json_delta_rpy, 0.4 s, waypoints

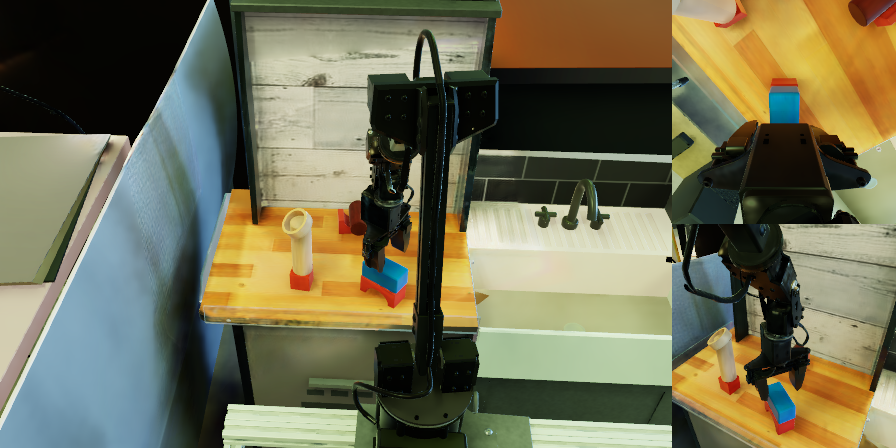R 268 38 83, 0 0 -100, 82 -57 -1, 46. Camera -416 59 723, 76 5 -65, 7 -100 0

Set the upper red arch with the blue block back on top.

{"arm": {"position": {"x": -1.1, "y": 1.3, "z": -47.7}, "rotation": {"roll": -0.1, "pitch": 1.1, "yaw": 0.5}, "grip": 0.86}}
